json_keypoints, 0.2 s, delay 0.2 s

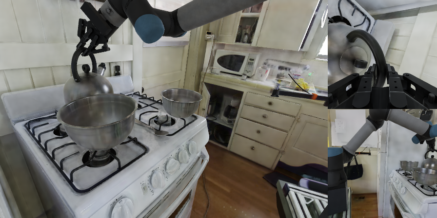R 905 -93 278, 72 12 -68, 66 15 73, 18. Camera 406 381 340, 31 -86 -41, -93 -37 6
{"arm": {"points": [817.8, -107.1, 359.3, 892.3, -95.9, 264.0, 917.4, -90.3, 291.7]}}

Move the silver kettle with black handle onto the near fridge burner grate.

{"arm": {"points": [830.3, -79.7, 360.1, 911.4, -66.8, 272.1, 924.5, -63.7, 286.9]}}
